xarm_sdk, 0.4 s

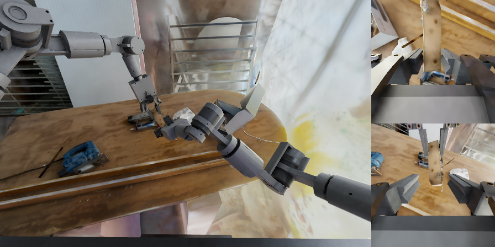R 625 99 233, 69 36 -63, 56 -82 14, 57. L 722 163 223, -5 -23 -97, -59 79 -15, 34. Base. Camera 105 -1 789, 70 1 -72, 1 -100 0
right.set_servo_cartesian([624.5, 98.6, 233.5, 167.2, -49.4, 44.3])
right.set_gripper_position(648)
left.set_servo_cartesian([721.6, 162.8, 222.8, -171.2, -10.1, -144.6])
left.set_gripper_position(392)
base.move(0.0, 0.0, 0.0)

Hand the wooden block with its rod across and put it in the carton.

right.set_servo_cartesian([628.9, 99.5, 227.5, 167.0, -49.1, 44.4])
right.set_gripper_position(668)
left.set_servo_cartesian([715.8, 154.1, 219.5, -171.4, -10.0, -146.1])
left.set_gripper_position(0)
